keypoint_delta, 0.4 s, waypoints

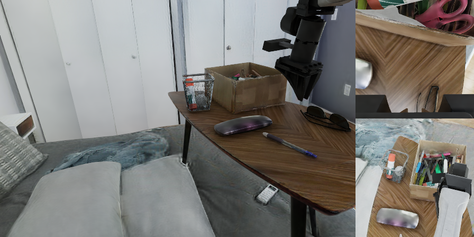R 340 230 648, -11 98 16, 85 1 53, 22. Camera 304, -2 39 92, 100 6 0

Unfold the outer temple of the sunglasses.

R499511506507499511504499497
